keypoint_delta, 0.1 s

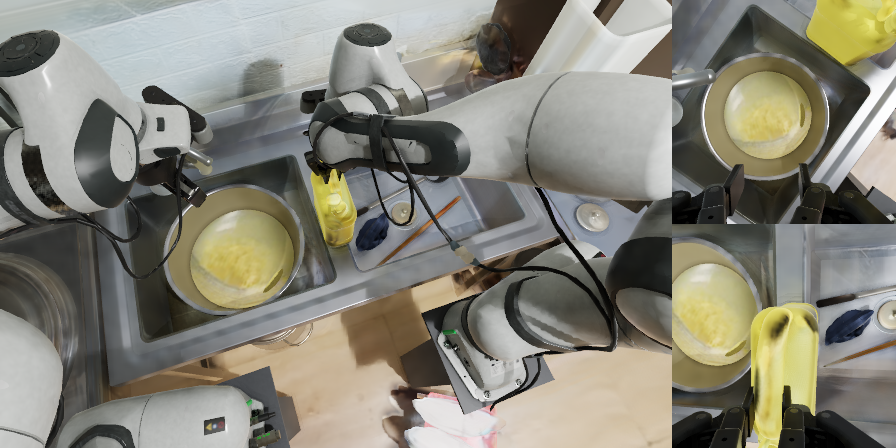R -9 734 437, -15 99 -7, 94 16 29, 24. L -266 615 331, 9 99 10, 81 -1 -59, 49. Camera 1196, 0 92 40, 100 0 0

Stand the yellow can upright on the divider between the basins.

R502505497512501506467495492 L500500500504500497496500503
